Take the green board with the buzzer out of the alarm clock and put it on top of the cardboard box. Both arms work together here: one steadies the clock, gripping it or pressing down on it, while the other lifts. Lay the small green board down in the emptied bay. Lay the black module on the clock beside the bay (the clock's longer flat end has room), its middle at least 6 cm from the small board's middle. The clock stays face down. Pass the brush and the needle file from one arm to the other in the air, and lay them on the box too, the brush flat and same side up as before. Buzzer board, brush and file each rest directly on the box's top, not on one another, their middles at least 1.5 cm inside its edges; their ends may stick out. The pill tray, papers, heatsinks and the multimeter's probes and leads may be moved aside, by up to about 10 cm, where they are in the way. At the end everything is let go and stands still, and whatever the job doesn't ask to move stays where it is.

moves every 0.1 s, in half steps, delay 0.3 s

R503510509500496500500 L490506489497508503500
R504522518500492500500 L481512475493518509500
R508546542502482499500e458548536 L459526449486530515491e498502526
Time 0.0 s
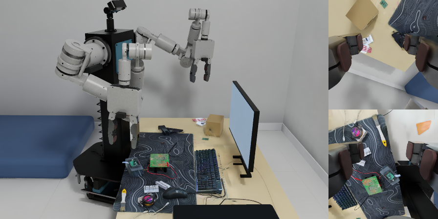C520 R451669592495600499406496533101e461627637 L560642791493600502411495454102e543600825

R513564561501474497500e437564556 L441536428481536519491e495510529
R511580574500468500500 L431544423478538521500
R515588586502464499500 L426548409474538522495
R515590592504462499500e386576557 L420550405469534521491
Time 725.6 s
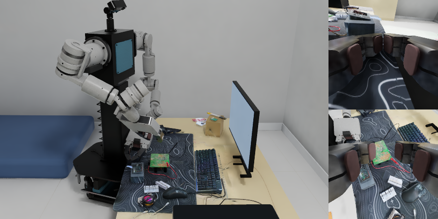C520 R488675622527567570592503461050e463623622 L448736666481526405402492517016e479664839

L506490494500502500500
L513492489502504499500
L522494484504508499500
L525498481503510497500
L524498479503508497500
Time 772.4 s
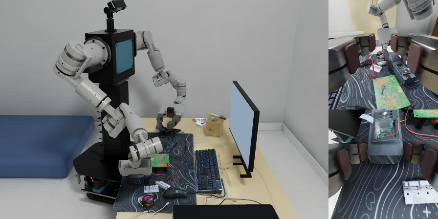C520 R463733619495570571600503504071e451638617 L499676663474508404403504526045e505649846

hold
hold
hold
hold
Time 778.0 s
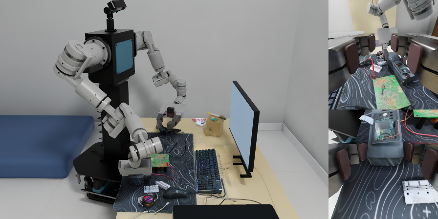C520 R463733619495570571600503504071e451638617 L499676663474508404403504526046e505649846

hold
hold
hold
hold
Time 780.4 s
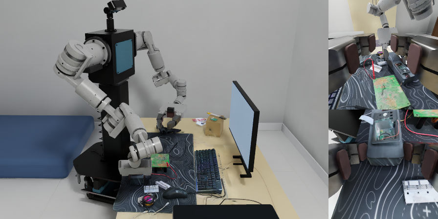C520 R463733619495570571600503504071e451638617 L499676663474508404403504526045e505649846

R494500519500492500500
R493500524500490500500
R493500524500490500500
R494500525500490500500
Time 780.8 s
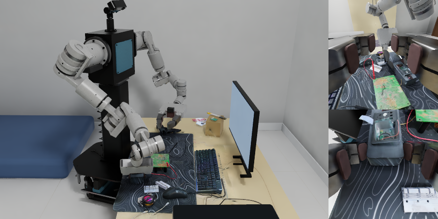C520 R463733622492570571600503508071e451638620 L499676663474508404403504526046e505649846

R494500525500490500500
R492500526500490500500
R492500524500492500500
R493500522500492500500
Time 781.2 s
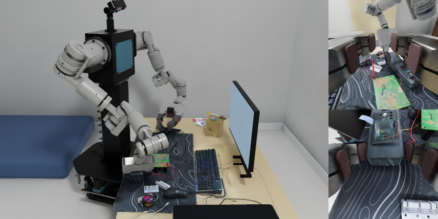C520 R461733627487570570599503515071e451638625 L499676663474508404403504526045e505649846

R495500521500492500500
R496500518500492500500e489510517
R495500517500492500500e488512515
R493502511
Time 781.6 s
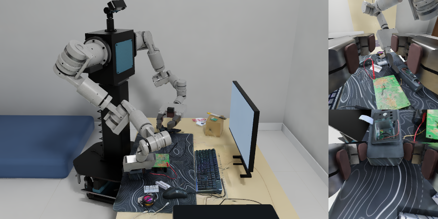C520 R460733632483571569598503521071e451639629 L499676663474508404403504526046e505649846

R496502512500496500500
R498500507
hold
hold
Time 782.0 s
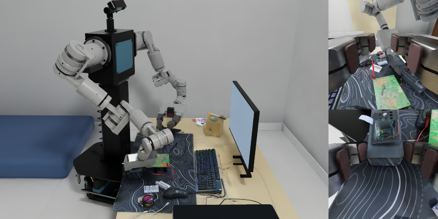C520 R459733635480571568597503526071e450640632 L499676663475508404403504526045e505649846

hold
hold
hold
hold
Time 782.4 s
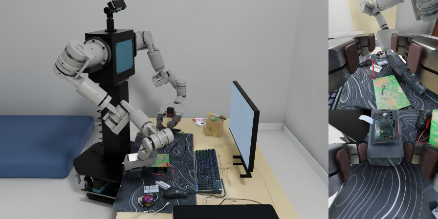C520 R459733635479571568596503526071e450640632 L499676663475508404403504526046e505649846

hold
hold
hold
hold
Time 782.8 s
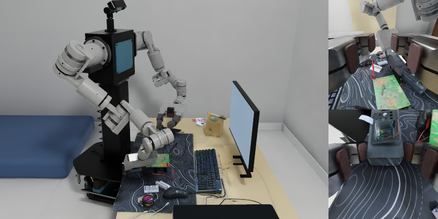C520 R459733635479571568596503527071e450640632 L499676663475508404403504526045e505649846

hold
hold
hold
hold
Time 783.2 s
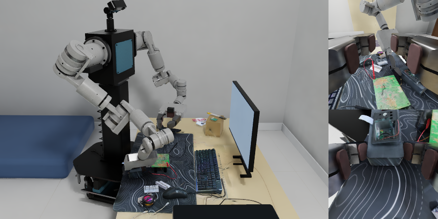C520 R459733635479571568596503527071e450640632 L499676663475508404403504526046e505649846

hold
hold
hold
hold
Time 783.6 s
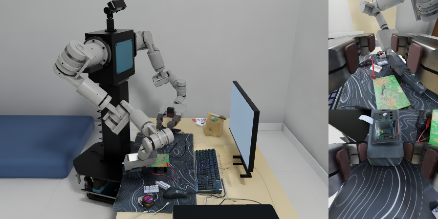C520 R459733635479571568596503527071e450640632 L499676663475508404403504526045e505649846

hold
hold
hold
hold
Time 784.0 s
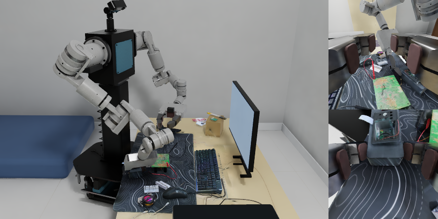C520 R459733635479571568596503527071e450640632 L499676663475508404403504526045e505649846

hold
hold
hold
hold
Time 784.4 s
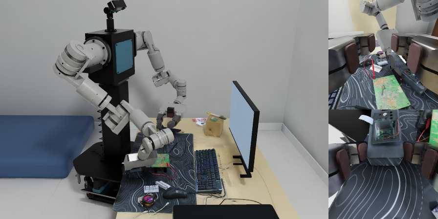C520 R459733635479571568596503527071e450640632 L499676663475508404403504526045e505649846

hold
hold
hold
hold
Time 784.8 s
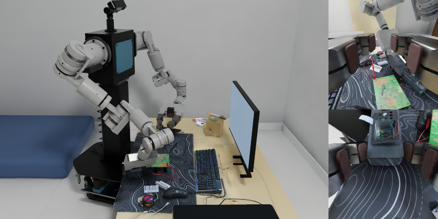C520 R459733635479571568596503527071e450640632 L499676663475508404403504526045e505649846

hold
hold
hold
hold
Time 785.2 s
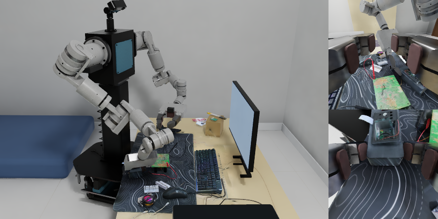C520 R459733635479571568596503527071e450640632 L499676663474508404403504526046e505649846

hold
hold
hold
hold
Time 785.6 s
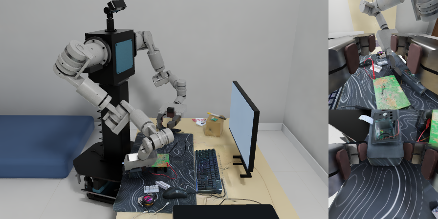C520 R459733635479571568596503527071e450640632 L499676663475508404403504526045e505649846

hold
hold
hold
hold
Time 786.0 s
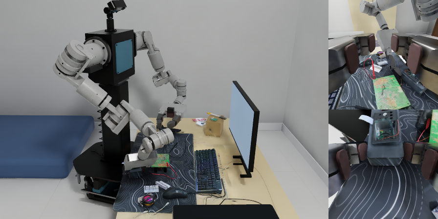C520 R459733635479571568596503527071e450640632 L499676663475508404403504526046e505649846

hold
hold
hold
hold
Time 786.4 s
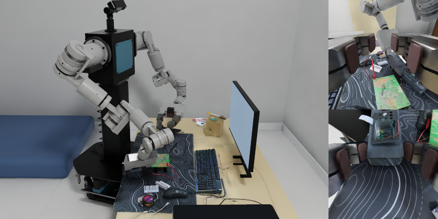C520 R459733635479571568596503527071e450640632 L499676663474508404403504526045e505649846

hold
hold
hold
hold
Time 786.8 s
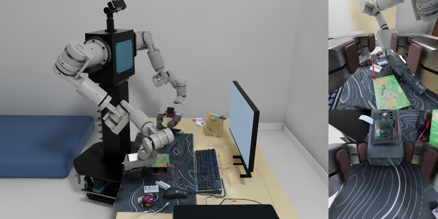C520 R459733635479571568596503527071e450640632 L499676663474508404403504526046e505649846

hold
hold
hold
hold
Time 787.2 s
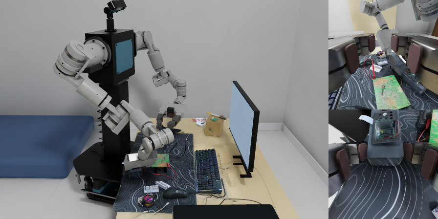C520 R459733635479571568596503527071e450640632 L499676663475508404403504526045e505649846

hold
hold
hold
hold
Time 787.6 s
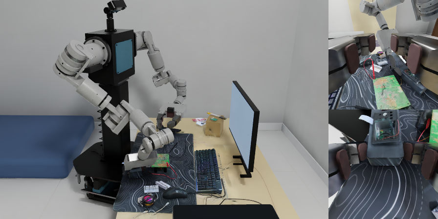C520 R459733635479571568596503527071e450640632 L499676663475508404403504526045e505649846

hold
hold
hold
hold
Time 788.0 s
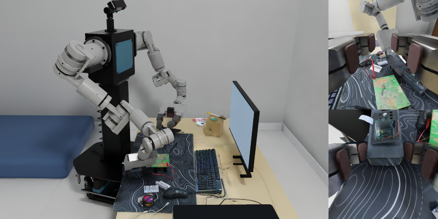C520 R459733635479571568596503527071e450640632 L499676663474508404403504526045e505649846

hold
R499500498500500500505
R499500498500500500505
hold
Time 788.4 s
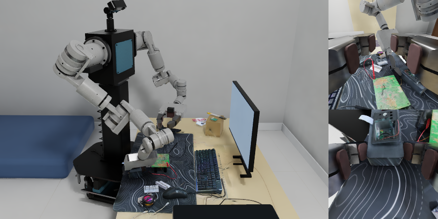C520 R459733635479571568596503527071e450640632 L499676663475508404403504526045e505649846

hold
R500498500500500500508
R501498497
hold
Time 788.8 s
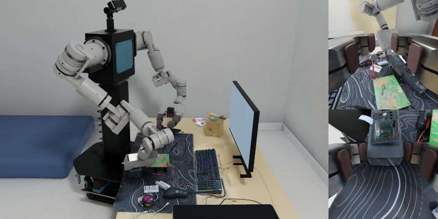C520 R459733635479571568596503527074e450640632 L499676663474508404403504526046e505649846

hold
R500498500500500500506
R500498500500500500506
hold
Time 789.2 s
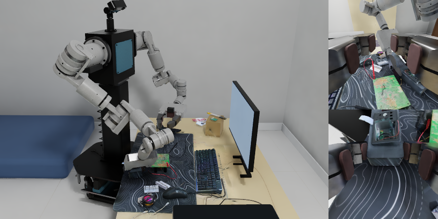C520 R459733636479571568596503527080e450640632 L499676663475508404403504526045e505649846

hold
hold
hold
hold
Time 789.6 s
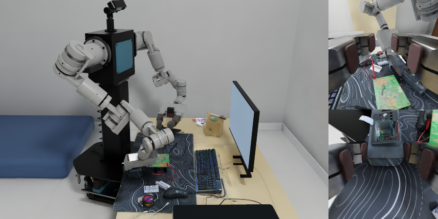C520 R459733636479570568596503527084e450640632 L499676663475508404403504526046e505649846

hold
hold
hold
hold
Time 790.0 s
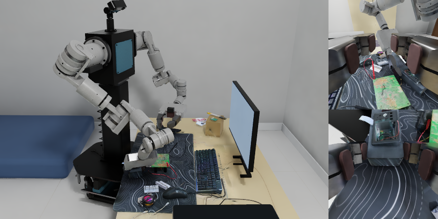C520 R459733636479570568596503527084e450640632 L499676663475508404403504526045e505649846

hold
hold
hold
hold
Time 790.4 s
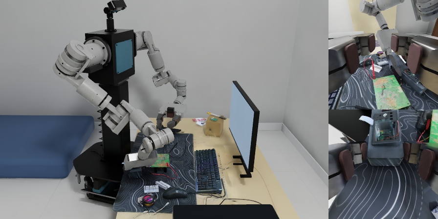C520 R459733636479570568596503527084e450640632 L499676663475508404403504526046e505649846

hold
hold
hold
hold
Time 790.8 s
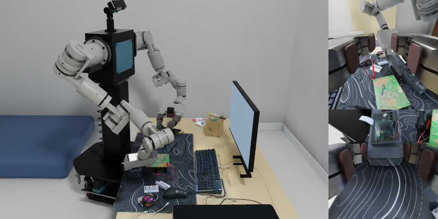C520 R459733636479570568596503527084e450640632 L499676663475508404403504526045e505649846

hold
hold
hold
hold
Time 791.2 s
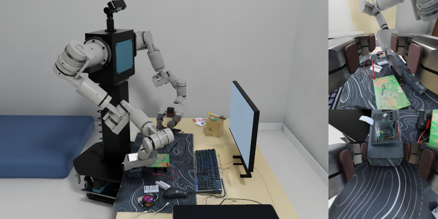C520 R459733636479570568596503527084e450640632 L499676663475508404403504526046e505649846

hold
hold
hold
hold
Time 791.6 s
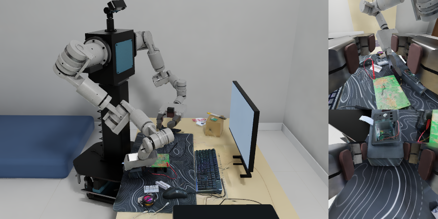C520 R459733636479570568596503527084e450640632 L499676663475508404403504526045e505649846

hold
hold
hold
hold
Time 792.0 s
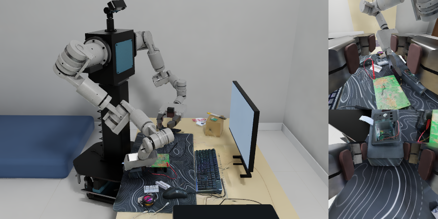C520 R459733636479570568596503527084e450640632 L499676663475508404403504526045e505649846

hold
hold
hold
hold
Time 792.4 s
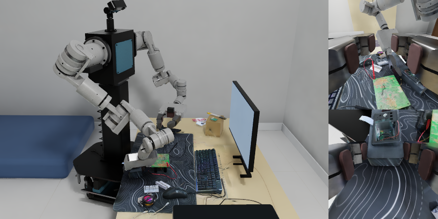C520 R459733636479570568596503527084e450640632 L499676663475508404403504526045e505649846

hold
hold
hold
hold
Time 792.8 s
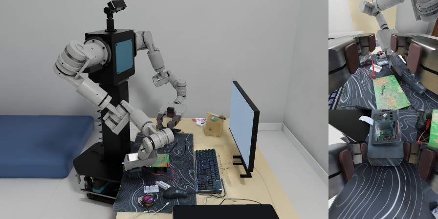C520 R459733636479570568596503527084e450640632 L499676663475508404403504526045e505649846

hold
hold
hold
hold
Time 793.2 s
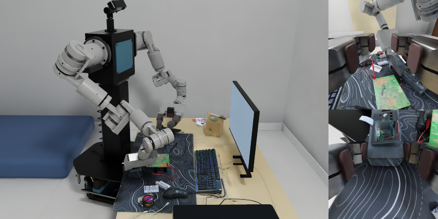C520 R459733636479570568596503527084e450640632 L499676663475508404403504526046e505649846

hold
hold
hold
hold
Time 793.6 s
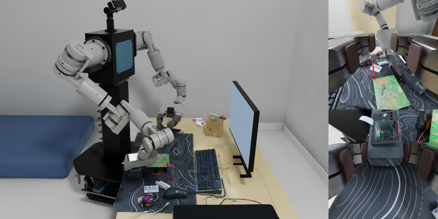C520 R459733636479570568596503527084e450640632 L499676663475508404403504526045e505649846

hold
hold
hold
hold
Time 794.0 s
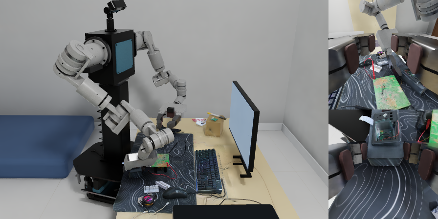C520 R459733636479570568596503527084e450640632 L499676663475508404403504526046e505649846

hold
hold
hold
hold
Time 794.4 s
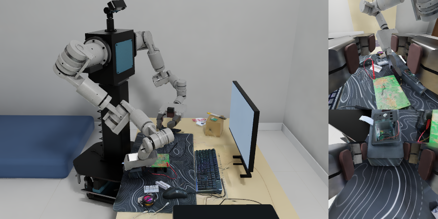C520 R459733636479570568596503527084e450640632 L499676663475508404403504526045e505649846

hold
hold
hold
hold
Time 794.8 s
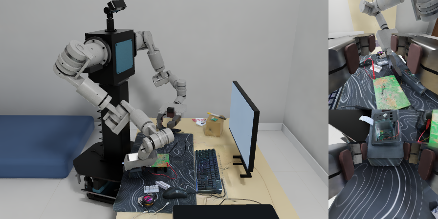C520 R459733636479570568596503527084e450640632 L499676663475508404403504526046e505649846

hold
hold
hold
hold
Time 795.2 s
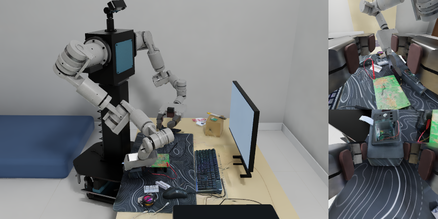C520 R459733636479570568596503527084e450640632 L499676663475508404403504526045e505649846

hold
hold
hold
R500502500
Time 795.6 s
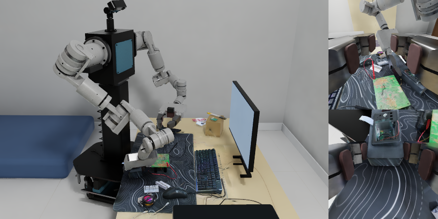C520 R459733636479570568596503527084e450640632 L499676663475508404403504526045e505649846

hold
R501502502500500500493
R501500502500500500493
R501500502
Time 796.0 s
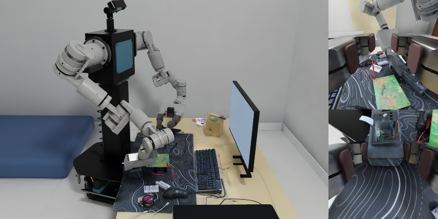C520 R459733636479570568596503527084e450640632 L499676663475508404403504526045e505649846

R501502504
R502502506500498500500
R503500508
R501500510500496500500
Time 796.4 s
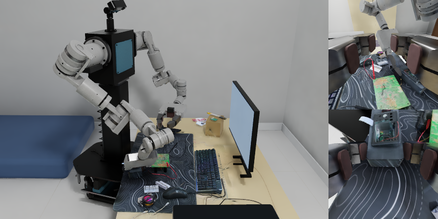C520 R459733636479570568596503527078e450640632 L499676663475508404403504526045e505649846

R501500510
R503500508
R503500508
R502500506500498500500
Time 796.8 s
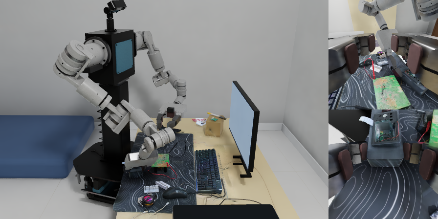C520 R459733637478570567596503529077e450640634 L499676663475508404403504526046e505649846

hold
Re493508498
Re493508498
hold
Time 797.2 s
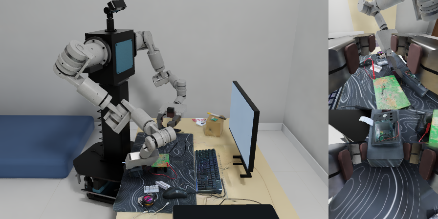C520 R459733638477570567595503530077e450639635 L499676663475508404403504526045e505649846

hold
hold
hold
hold
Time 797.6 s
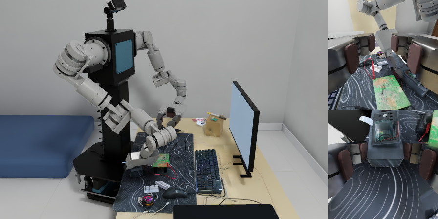C520 R460733639477571567595503530077e449640635 L499676663475508404403504526046e505649846

hold
hold
hold
hold
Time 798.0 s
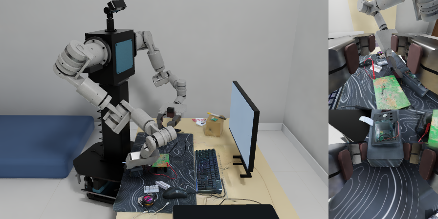C520 R460733639477571567595503530077e449640635 L499676663475508404403504526045e505649846

hold
hold
hold
hold
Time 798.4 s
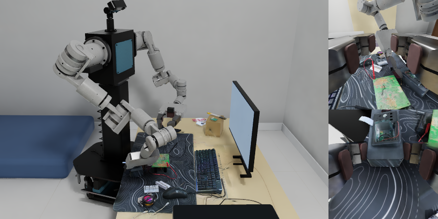C520 R460733639477571567595503530077e449640635 L499676663475508404403504526046e505649846

hold
hold
hold
hold
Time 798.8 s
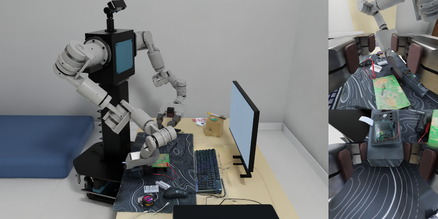C520 R460733639477571567595503530077e449640635 L499676663475508404403504526045e505649846

hold
hold
hold
hold
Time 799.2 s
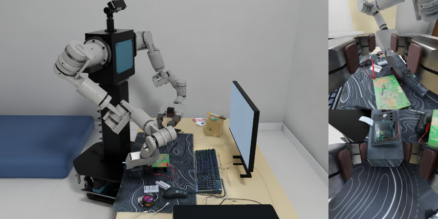C520 R460733639477571567595503530077e449640635 L499676663475508404403504526045e505649846

hold
hold
hold
hold
